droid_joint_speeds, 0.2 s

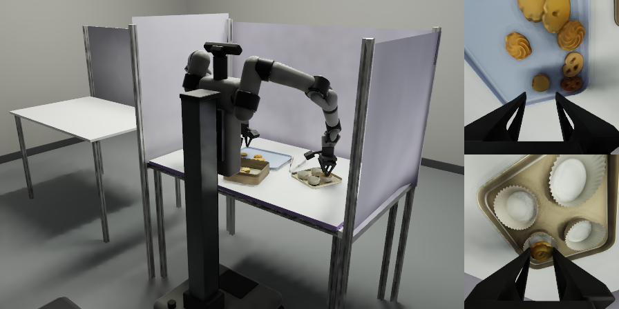R joints -65 52 -93 -74 -23 -20 -42, 429 -312 39, -2 0 -100, 73 69 -1, 39. L joints -69 43 -95 -90 6 25 -45, 449 196 58, 0 1 -100, -98 22 0, 52. Torso joints 640. Base. Camera -1314 -1146 819, 73 59 -34, 63 -78 0

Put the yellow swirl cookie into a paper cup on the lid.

[0.00, 0.00, 0.00, 0.00, 0.00, 0.00, 0.00, 0.41, 0.12, -0.13, 0.00, 0.30, -0.32, -0.44, 0.00, 0.41, 0.000, 0.000, 0.000, 0.00]
